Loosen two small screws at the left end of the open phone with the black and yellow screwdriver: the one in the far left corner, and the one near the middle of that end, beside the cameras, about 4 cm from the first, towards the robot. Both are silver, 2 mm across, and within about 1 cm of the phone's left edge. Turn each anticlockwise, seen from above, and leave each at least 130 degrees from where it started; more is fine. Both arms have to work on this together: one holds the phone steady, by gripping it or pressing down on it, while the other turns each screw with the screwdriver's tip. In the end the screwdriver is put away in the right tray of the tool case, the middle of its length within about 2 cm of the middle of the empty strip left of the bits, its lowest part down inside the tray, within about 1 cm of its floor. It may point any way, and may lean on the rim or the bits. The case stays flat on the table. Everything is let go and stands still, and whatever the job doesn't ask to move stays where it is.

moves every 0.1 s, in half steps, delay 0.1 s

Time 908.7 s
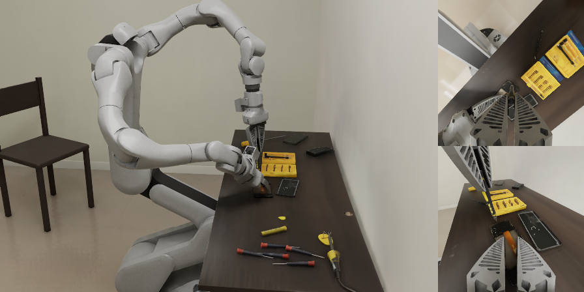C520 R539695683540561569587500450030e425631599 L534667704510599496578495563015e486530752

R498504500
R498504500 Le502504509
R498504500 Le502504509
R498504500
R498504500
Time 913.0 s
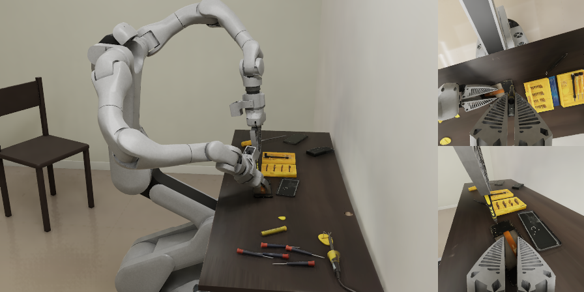C520 R539695683540561569587500450031e425631599 L535669703510599496532501595015e486530753

R498504500 L500502500496462501490
R498504500 L500502500496462501490
R498504500 L500502500498476502490
R498504500 L500502500500492500490
R498504500
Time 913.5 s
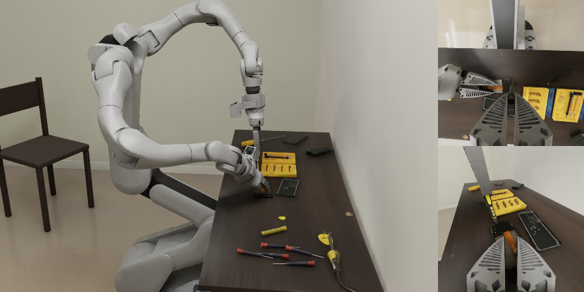C520 R539695683540561569587500450031e425631599 L535669703510599496506503600015e485529755

R498504500
R498504500
R498504500
R498504500
R498504500
R498504500 L500502500498488502490
R498504500 L500502500498478502490
R498504500 L500502502498472502490
R498504500 L498502502496468501490
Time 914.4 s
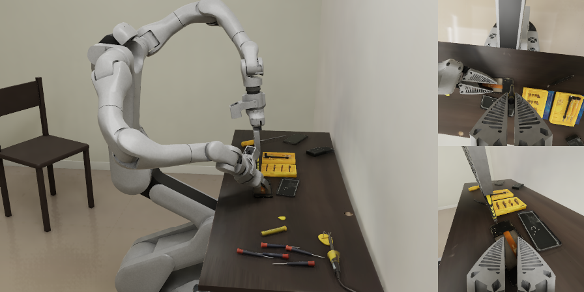C520 R539695683540561569587500450031e425631599 L535669703510599496496504600015e485529755

R498504500 L498502502496466501490
R498504500 L500502502496464501490
R498504500 L500502502498464502490
R498504500 L498502502498466502490
R498504500 L498502502498466502490
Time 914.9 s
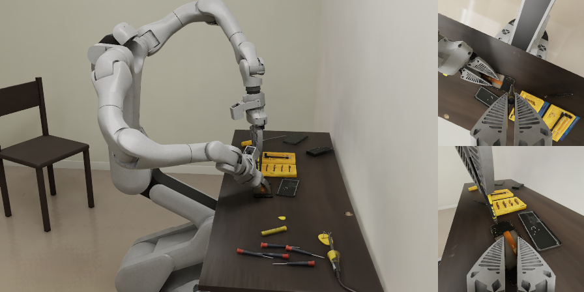C520 R539695683540561569587500450031e425631599 L535669703510599496466507594015e485528756

R498504500 L497502504496464501490
R498504500 L497504504496466501490
R498504500 L498504502498466502490
R498504500 L498504502497464504490
R498504500 L498504502498466502490
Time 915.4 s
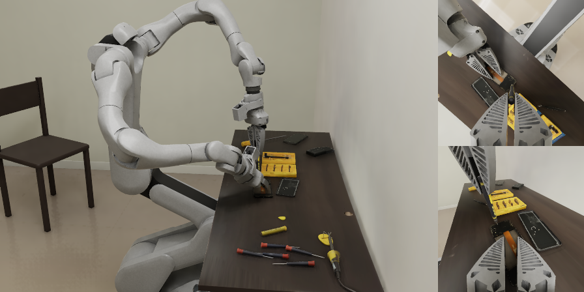C520 R539695683540561569587500450031e425631599 L535669704510599496439509579015e485528757

R498504500 L498504502498480502490
R498504500 L498504502500494500490
R498504500 L498504502
R498504500 L498504502
R498504500 L498504502
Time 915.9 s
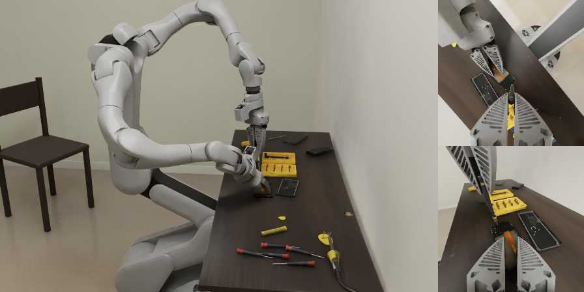C520 R539695683540561569587500450031e425631599 L535669704510599496430510571015e485528757

R498504500 L498504502
R498504500 L498504500
R498504500 L498504500
R498504500 L496504501498486502490
R498504500 L496504501496476501490
R498504500 L498504502498468502490
R498504500 L496504501497464504490
R498504500 L496504501495462503490
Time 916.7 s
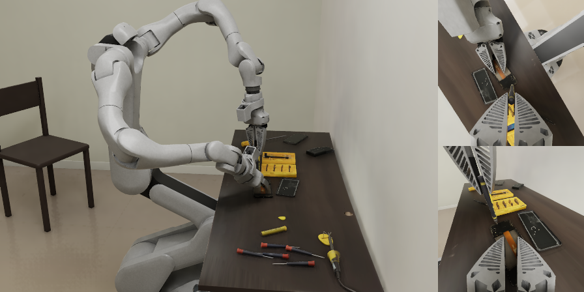C520 R539695683540561569587500450031e425631599 L535669704510599496419510557015e485528757

R498504500 L496504501496462501490
R498504500 L496504501498464502490
R498504500 L496504501498468502490
R498504500 L498504502498470502490
R498504500 L498504502498472502490
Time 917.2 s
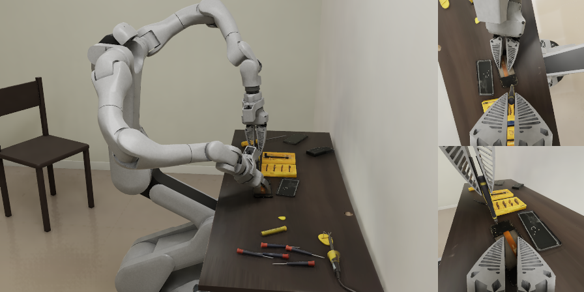C520 R539695683540561569587500450031e425631599 L535669704510599496405511529015e486530757

R498504500 L498504502497474504490
R498504500 L498504502498474502490
R498504500 L496504501498476502490
R498504500 L495504503498478502490
R498504500 L497504504498478502490
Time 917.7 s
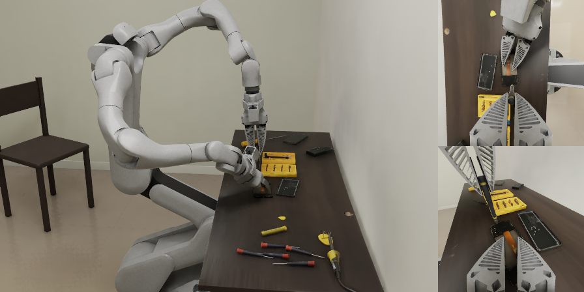C520 R539695683540561569587500450031e425631599 L535669704510599496401510507015e487531758

R498504500 L498504502498478502490
R498504500 L498504502500486502490
R498504500 L498504502
R498504500 L498502502
R498504500 L496502501
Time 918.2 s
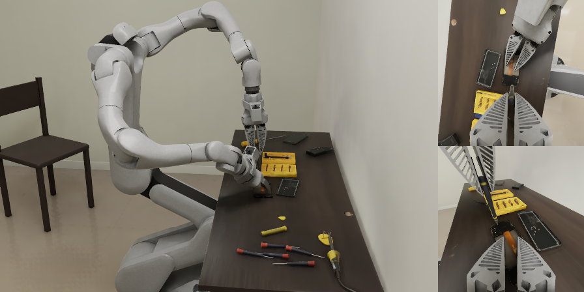C520 R539695683540561569587500450031e425631599 L535669704510599496401509495015e488533758

R498504500 L496502501
R498504500 L496502501
R498504500 L496504501
R498504500 L498504502
R498504500 L496504501500490502490
R498504500 L496504501498482502490
R498504500 L495504503498478502490
R498504500 L497504504498476502490
R498504500 L498504502498470502490
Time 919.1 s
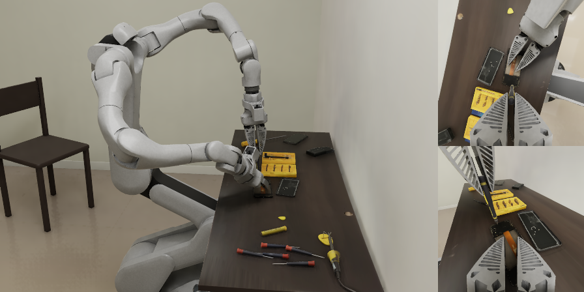C520 R539695683540561569587500450031e425631599 L535669704510599496402509482015e488534759

R498504500 L498504502497466504490e500500488
R498504500 L497504504497464504490e497494485
R498504500 L498502502498464502490
R498504500 L498500502498464502490
R498504500 L498500502498462502490
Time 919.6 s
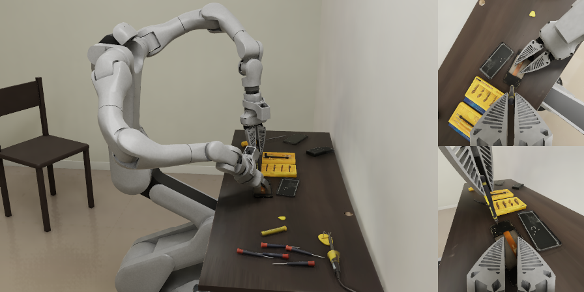C520 R539695683540561569587500450031e425631599 L535669704510599495412506453015e488534757

R498504500 L498500502498464502490
R498504500 L498500502496464501490
R498504500 L498502502496464501490
R498504500 L498502502498464502490e495490493
R498504500 L498500502498480502490e496492491
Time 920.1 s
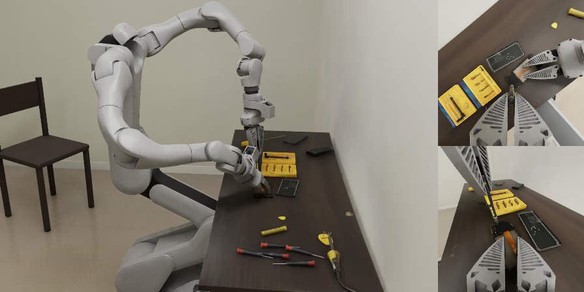C520 R539695683540561569587500450031e425631599 L534669704510599495433503426015e488533757

R498504500
R498504500
R498504500
R498504500
R498504500
R498504500
R498504500
R498504500 L500498500500494500490
R498502500 L498494500500488502490
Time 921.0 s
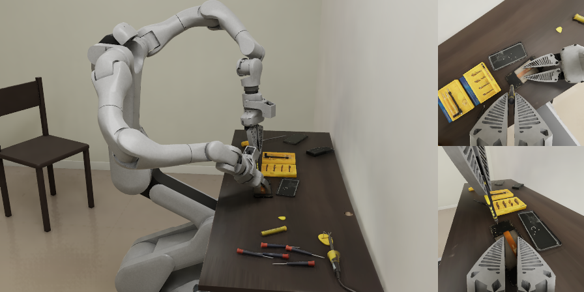C520 R539695683540561569587500450031e425631599 L534669704510599495438502422015e487532756

L498486500500490502490
R498502500 L504482501500492498490
R498498500 L506478501
R498494500 L502476500
R496484497 L502482500491502494490
